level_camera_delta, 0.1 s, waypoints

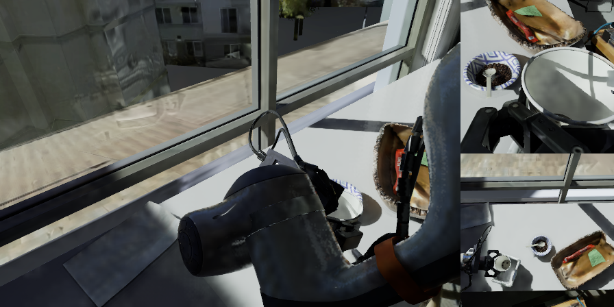R 182 444 423, 72 45 53, 61 -4 -79, 81. Camera 649, -3 56 83, 100 6 0

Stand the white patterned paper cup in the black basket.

R500558466504508502499
